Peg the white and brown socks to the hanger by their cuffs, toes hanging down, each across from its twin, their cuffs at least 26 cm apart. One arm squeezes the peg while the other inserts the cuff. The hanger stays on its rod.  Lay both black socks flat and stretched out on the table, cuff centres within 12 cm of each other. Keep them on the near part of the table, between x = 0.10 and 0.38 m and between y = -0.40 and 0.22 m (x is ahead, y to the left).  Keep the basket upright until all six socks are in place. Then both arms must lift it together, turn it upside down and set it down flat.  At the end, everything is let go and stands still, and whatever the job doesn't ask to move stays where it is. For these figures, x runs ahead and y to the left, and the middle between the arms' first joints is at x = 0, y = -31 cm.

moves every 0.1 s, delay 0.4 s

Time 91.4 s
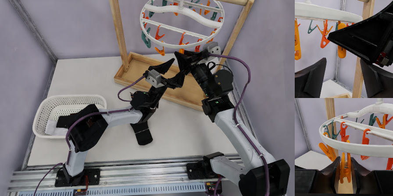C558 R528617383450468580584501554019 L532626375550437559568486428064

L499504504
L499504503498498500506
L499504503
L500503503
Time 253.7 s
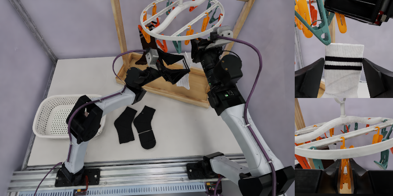C558 R543607388477475594597500524014 L539628377585452520519493402072

L509496508498495498500
L506495506498495498500
L503495506499495497500
L501496506498495497500
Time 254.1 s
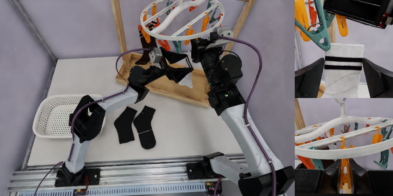C558 R543607388477475594597500524014 L542628378585452521519492402072

L500496507499495497500
L499495506499495497500
L499495506499495497500
L499495505499496497500
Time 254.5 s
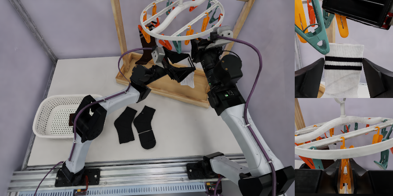C558 R543607388477475594597500524014 L544628378585452521519492402072

L499496503499497498500
L499497502
L499498500
hold
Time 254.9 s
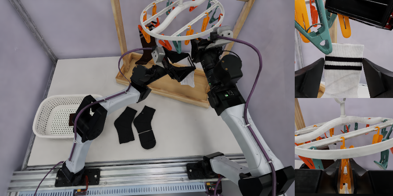C558 R543607388477475594597500524014 L544627379584451523521491403072

hold
L500499498
hold
L500499498
